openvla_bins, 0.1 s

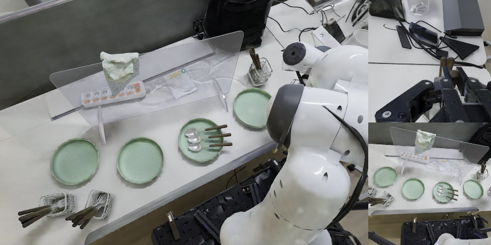R 554 -222 952, 67 -5 74, 45 82 -35, 15. Camera 1039, 0 -38 -92

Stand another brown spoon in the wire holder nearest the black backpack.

127 129 130 128 128 128 0
